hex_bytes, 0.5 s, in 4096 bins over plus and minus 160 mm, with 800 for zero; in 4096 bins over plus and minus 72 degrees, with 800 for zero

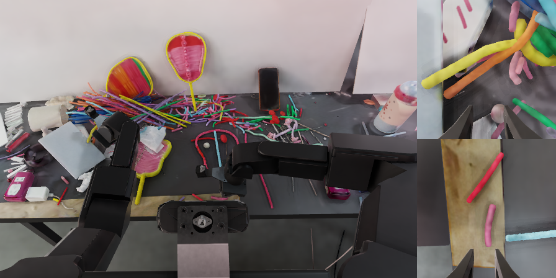R 31 688 378, -25 97 1, 4 0 100, 19. L -390 704 611, -54 77 34, 54 1 84, 28. Camera 745, -2 76 65, 100 3 0

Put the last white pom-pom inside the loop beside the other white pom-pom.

800800800800800800CC17D581D8008397F97C4B3F
